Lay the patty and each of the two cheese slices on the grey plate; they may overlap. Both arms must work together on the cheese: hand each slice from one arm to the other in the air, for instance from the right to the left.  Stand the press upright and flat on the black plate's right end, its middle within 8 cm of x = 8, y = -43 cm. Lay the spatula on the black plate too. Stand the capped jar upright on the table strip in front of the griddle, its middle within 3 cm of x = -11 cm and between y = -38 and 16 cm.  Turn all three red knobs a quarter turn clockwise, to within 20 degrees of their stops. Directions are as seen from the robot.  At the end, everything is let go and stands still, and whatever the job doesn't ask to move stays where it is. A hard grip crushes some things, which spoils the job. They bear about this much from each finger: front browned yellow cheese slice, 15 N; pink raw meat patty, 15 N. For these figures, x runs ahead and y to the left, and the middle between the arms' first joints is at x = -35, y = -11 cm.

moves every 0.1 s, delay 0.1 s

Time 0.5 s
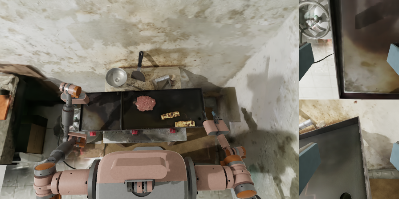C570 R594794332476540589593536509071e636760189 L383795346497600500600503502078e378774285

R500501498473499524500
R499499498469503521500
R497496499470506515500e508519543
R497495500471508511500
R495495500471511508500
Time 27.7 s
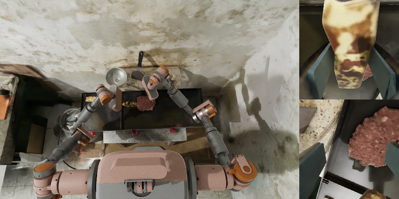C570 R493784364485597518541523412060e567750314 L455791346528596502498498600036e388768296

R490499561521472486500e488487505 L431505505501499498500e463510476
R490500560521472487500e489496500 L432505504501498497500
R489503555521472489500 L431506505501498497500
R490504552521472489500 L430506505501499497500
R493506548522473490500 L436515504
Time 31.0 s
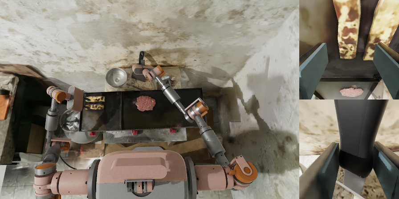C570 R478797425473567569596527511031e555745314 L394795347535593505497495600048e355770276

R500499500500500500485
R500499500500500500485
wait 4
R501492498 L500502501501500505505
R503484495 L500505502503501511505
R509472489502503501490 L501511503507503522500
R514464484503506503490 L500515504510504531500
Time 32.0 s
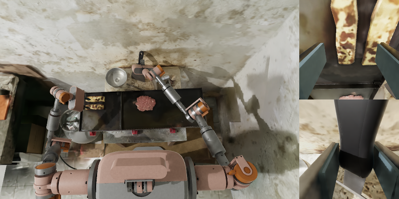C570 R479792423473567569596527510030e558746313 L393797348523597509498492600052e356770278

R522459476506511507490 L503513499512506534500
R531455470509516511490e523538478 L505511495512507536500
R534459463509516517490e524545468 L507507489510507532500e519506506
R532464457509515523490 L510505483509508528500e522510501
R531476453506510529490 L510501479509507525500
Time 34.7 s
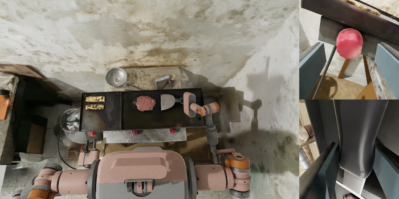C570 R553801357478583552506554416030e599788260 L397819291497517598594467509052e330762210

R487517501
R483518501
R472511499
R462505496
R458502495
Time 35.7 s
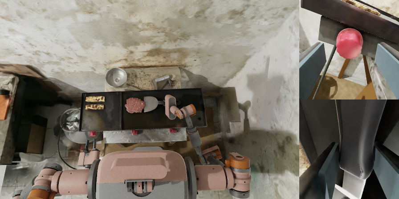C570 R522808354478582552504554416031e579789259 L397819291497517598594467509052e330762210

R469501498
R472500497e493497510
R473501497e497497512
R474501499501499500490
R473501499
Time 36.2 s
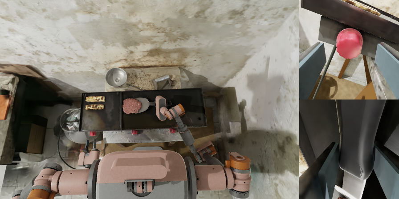C570 R507808353478583552505554416031e573787263 L397819291497517598594467509052e330762210

R473501498
R476500498500499501490e498495515
R479501498e504495518
R492499500500499506490
R502497501500499512490
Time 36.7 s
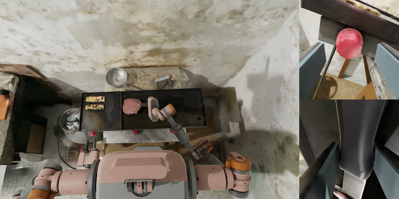C570 R494808352474582551504554416030e570786266 L397819291497517598594467509052e330762210

R505491497500500512490
R504486493500500511490e522504496
R502491496500500507490e517502501
R501497500
hold
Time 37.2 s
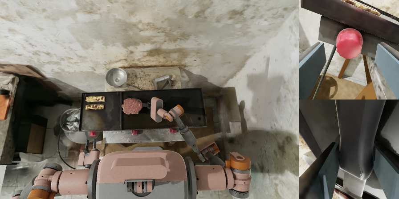C570 R496805350461577550496553415030e578788264 L397819291497517598594467509052e330762210

hold
hold
R493500496
R485501492
R473502487
R464502482e483497502
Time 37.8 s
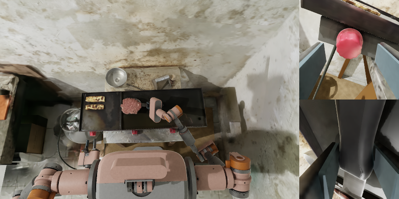C570 R493805349462577552495554416030e575787263 L397819291497517598594467509052e330762210

R460502479e482496504
R460503479
R459502480
R460502480
R463503483500499498490e479492509
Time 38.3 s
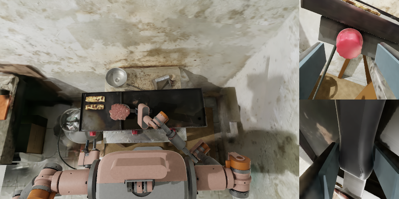C570 R475806339461577551495554416030e565786262 L397819291497517598594467509052e330762210

R465503486500499496490e480489516
R471505492501499493490
R474504495501500492490
R479504497500500492490e497465575
R483503502502498491490
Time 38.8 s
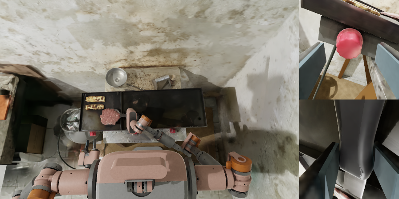C570 R458809332468580551497553415030e554780270 L397819291497517598594467509052e330762210

R500501504502498493490
R517497508504498493490
R522497502501500497490e511515487
R527497500500500497490e514522480
R529497499499502497490
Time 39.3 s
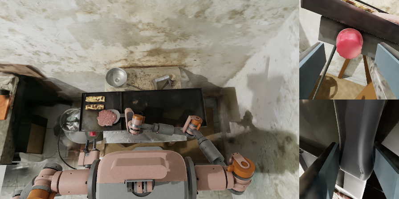C570 R460808332474582552506555417030e558767295 L397819291497517598594467509052e330762210

R528494500500501496490
R529491501500500496490e509514484
R529489501500500496490e507518478
R528491499
R528491500
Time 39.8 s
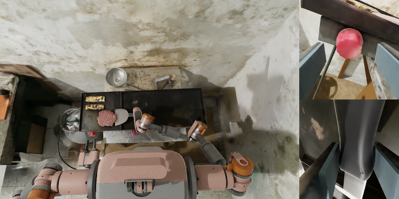C570 R474804332480583552509554416030e565774288 L397819291497517598594467509052e330762210

R532491504e521513486
R536493506500500502490e526515483
R531496504499501503490
R524498504500501502490
R513499503
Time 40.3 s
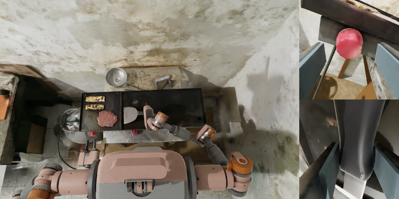C570 R490801334479583552506554416030e576779284 L397819291497517598594467509052e330762210

R504500501
hold
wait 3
R505506500
R509511501500499501490
R511515502
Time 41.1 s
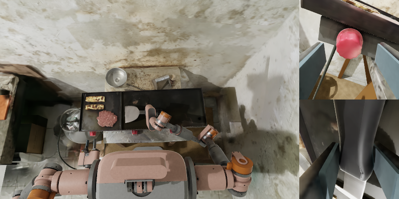C570 R493801335477582553506555417030e579780284 L397819291497517598594467509052e330762210

R513518502500500501490
R509516502
R506514502
R503508501499500500514
R501502500500500500513e498502495
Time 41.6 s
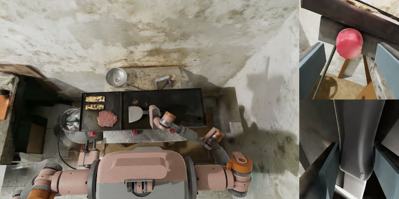C570 R497808337476582552505555416035e587782281 L397819291497517598594467509052e330762210

Re497502496
hold
hold
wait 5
R502492494
R504485489
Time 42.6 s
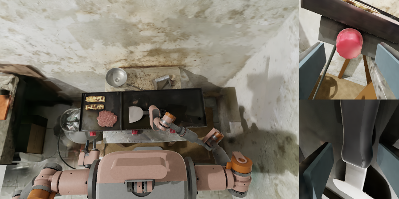C570 R497808336476582552505555417044e586782281 L397819291497517598594467509052e330762210

R509474502496503495519
R514467516492505490519
R516470538490505489500
R519478554488504489500
R523484561489501494500
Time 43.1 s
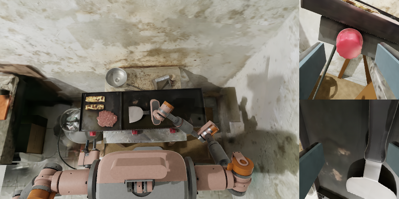C570 R502797340489589544508545411063e577776290 L397819291497517598594467509052e330762210

R525487564490497499500
R528492565494493501500
R529495565497490503500e515480520
R528497562501488502500e513485514
R526497560504488501500
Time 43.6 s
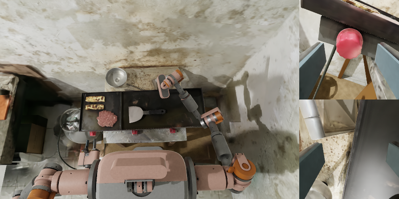C570 R516792377489595530523532408063e580760309 L397819291497517598594467509052e330762210

R518497543505492499500
R511497527505495499500
R506498513502497499500
R502501503e495501499
Re495503497
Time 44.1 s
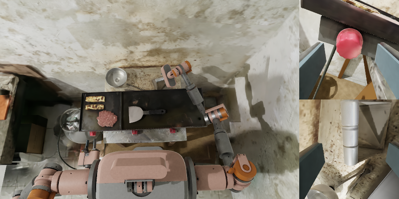C570 R523791394485593535534537414063e584755313 L397819291497517598594467509052e330762210

hold
hold
hold
R499507503500500500482
R498515506500500500482
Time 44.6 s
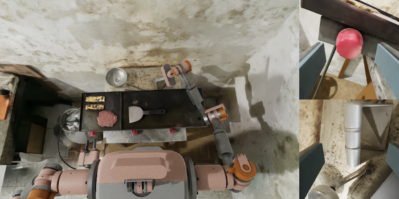C570 R523791395486593535534538414057e583755313 L397819291497517598594467509052e330762210

R497524508500500500494
R496530510
R497527509e489507494
R498522507e489506494
R497518505
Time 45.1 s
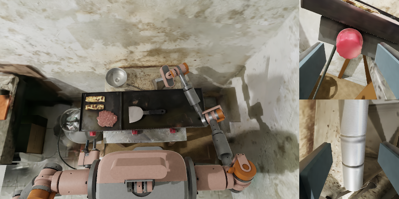C570 R521803399486593535535538414046e580757311 L397819291497517598594467509052e330762210

R497515505
R498509503500499500464
R499503500500499500465
R500500500500500500484
R500500500500500500484
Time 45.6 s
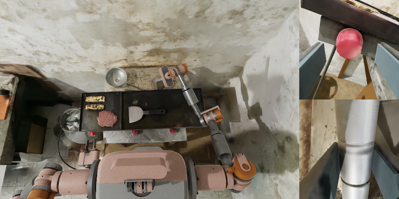C570 R520808401485593535535538414027e578758310 L397819291497517598594467509052e330762210

R500500500500500500484
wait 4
R496495501
R493489502
R486482505
R481478507
R487461506
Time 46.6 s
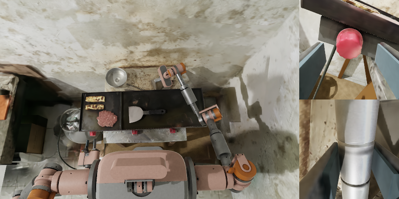C570 R517805401486593533535536414027e575755312 L397819291497517598594467509052e330762210

R496448503
R499441501
R501440500e493481510
R517459483502502501490e505506497
R531479465502505501490
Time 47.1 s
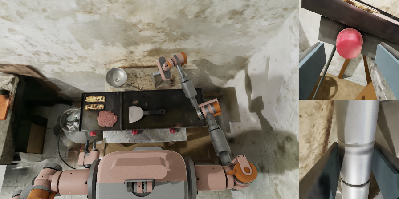C570 R516779400486593534535537414027e573747317 L397819291497517598594467509052e330762210

R539493457502505500490
R542501455501505500490
R542500456502505501490
R542501455502505501490
R542501455502505500490e522529470
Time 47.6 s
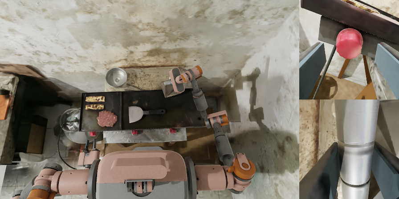C570 R534777380489592536528538412027e586761308 L397819291497517598594467509052e330762210

R542501455502504500490e521526469
R542501455501505501490
R541501455501505500490
R539505458502505500490
R536509462502504500490
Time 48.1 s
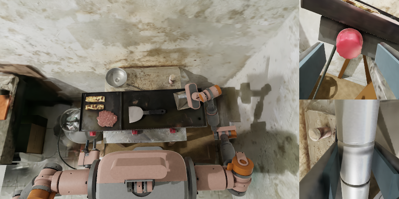C570 R559777354492592539519540411027e600774291 L397819291497517598594467509052e330762210

R523520476
R510530490
R503526496e502513473
R501519498e499509482
R500513500
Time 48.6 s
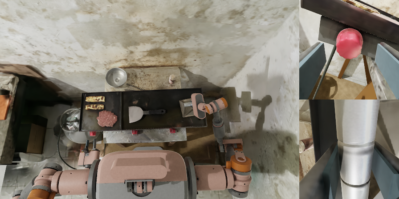C570 R567788346493591541517541410027e609781275 L397819291497517598594467509052e330762210

R500511500
R500506500500501500522
R500502501500501500522
R500501500500500500509
hold
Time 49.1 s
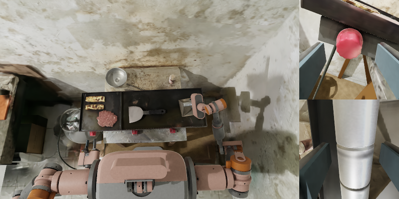C570 R567790347493590542516543411049e609782273 L397819291497517598594467509052e330762210

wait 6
R501493497
R501486494
R499472492499496501526
R498461491499491502526
R495462507500479504507
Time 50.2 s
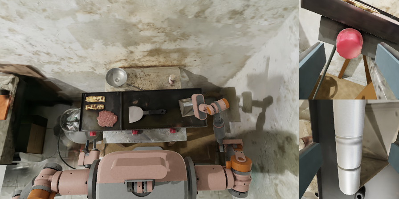C570 R567784343491591540520541411071e609780277 L397819291497517598594467509052e330762210

R491467522500469505500
R491481535503467503500
R491493543507467502500
R491507547510469498500
R490516550512470495500
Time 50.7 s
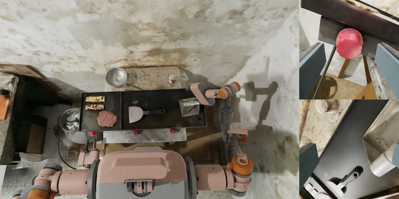C570 R562773358465588533564548440075e613771290 L397819291497517598594467509052e330762210

R487527550513471490500e500493510
R484532551514473486500e494493513
R480536546513476481500
R478537542513478478500
R475537534511480475500
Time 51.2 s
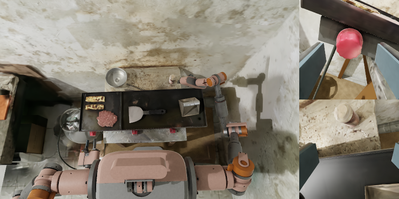C570 R553788384469587538593536495075e612767296 L397819291497517598594467509052e330762210

R475536527509483474500
R480525518506488480500
R487516511504493487500
R493507505502497494500
R498501501e494502500
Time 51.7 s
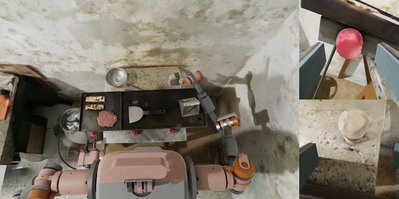C570 R543801394489589545598502520075e603764304 L397819291497517598594467509052e330762210

hold
hold
hold
hold
R499506503500500500490
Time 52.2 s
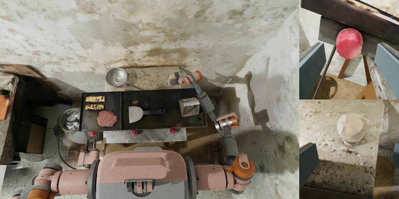C570 R543801395490588546598501520075e602764304 L397819291497517598594467509052e330762210

R498512506500500500490
R497523511
R496531515
R496529514
R497525511
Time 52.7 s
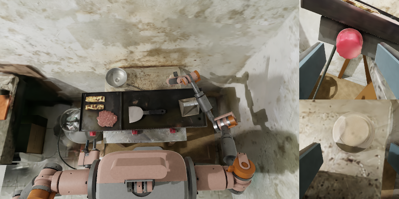C570 R542810401490588546598501520066e599765304 L397819291497517598594467509052e330762210

R498522511e486503499
R498522510e485503499
R497519508
R498515507
R500508504499500500473
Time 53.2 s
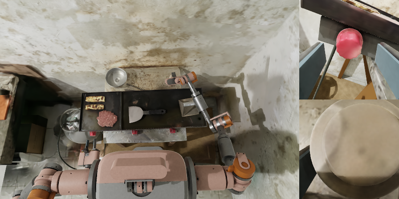C570 R540822406490588546598501520066e593765304 L397819291497517598594467509052e330762210

R500503501500500500473
R500500500500500500491
R500500500500500500495
R500500500500500500495
R500500500500500500495
R500500500500500500505
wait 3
R500491500
R500482500
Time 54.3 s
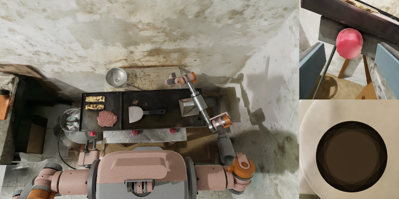C570 R540824406490589545598500520044e593765304 L397819291497517598594467509052e330762210

R499462500
R498446501
R496440494501499500500
R493441486501498500500e496493506
R484461466501495500500e494509492
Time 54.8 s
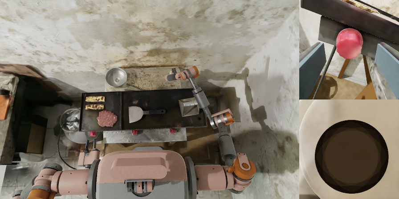C570 R539801403490589545598500522044e594762307 L397819291497517598594467509052e330762210

R476481448500494501500
R472493439500493501500
R473498438500492500500
R473499438500492500500
R473500438500493500500
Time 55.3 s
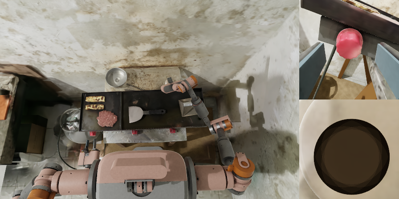C570 R530791380485588544595500531044e593768300 L397819291497517598594467509052e330762210

R474500437500492500500
R474500437501492500500e488520473
R476501436501492500500e486520471
R476502435500492500500
R478503434499493500500
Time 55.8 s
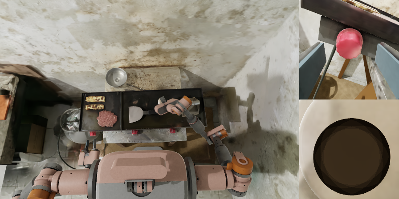C570 R516791343479588542589500545044e589779286 L397819291497517598594467509052e330762210

R479503435500493500500
R480504435500492500500
R480504435500492501500
R482512439500492500500
R483518444500493500500
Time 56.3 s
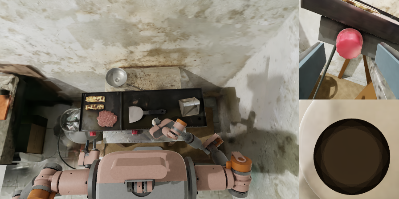C570 R507794309474588539583500556044e586785273 L397819291497517598594467509052e330762210

R490534467500496500500e514511465
R496548488
R502550497
R502545498
R502532499e512504477
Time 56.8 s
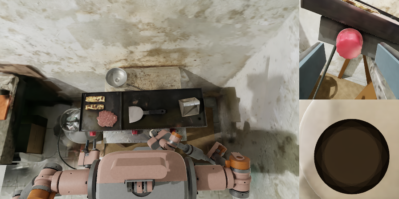C570 R503811298472588538580500560044e593789259 L397819291497517598594467509052e330762210

R502521499e504503478
R501515498
R501513499
R501508500500500500518
R500502500500500500518e499501494
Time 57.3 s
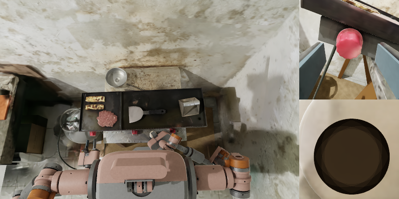C570 R503822298472588537580501560044e597791252 L397819291497517598594467509052e330762210

R500500500500500500505e497501495
hold
hold
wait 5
R504499494505501503500
R508497487510502507500
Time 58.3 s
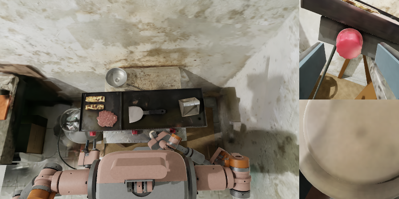C570 R504823298471587539580500559062e599790247 L397819291497517598594467509052e330762210

R517495477519503510490
R525494470526504513490e560478406
R531498480526506498500e525479401
R538504492522512483500
R536496503522513480500
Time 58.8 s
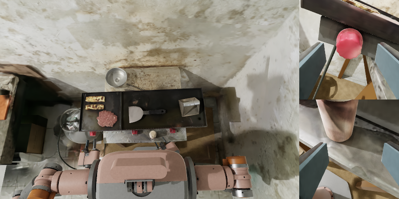C570 R516821290471563572586484549054e617784215 L397819291497517598594467509052e330762210

R537490507522512478500e474489452
R532497508523509476500e474490460
R529508507524507475500
R520509505519504481500
R511507502512503488500e482499491
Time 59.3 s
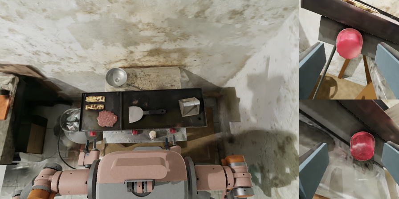C570 R533819295503532595578440518054e607781199 L397819291497517598594467509052e330762210

R504503501506502494500e485497488
R502503500
hold
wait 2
R502501506500500500494 L500501506500500500495
R504502512500500500494 L499503512500500500495
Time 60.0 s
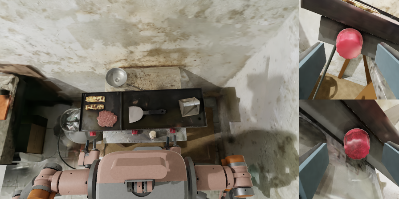C570 R535821296509520598571430508052e602781197 L397819291497517598594467509051e330762210

R506503517e494498495 L499504516e505502490
R505503519e492498494 L499504518e507502485
R505503517 L498504515
R503503514 L499502513
R502501508500500500484 L500501508500500500485e504502494
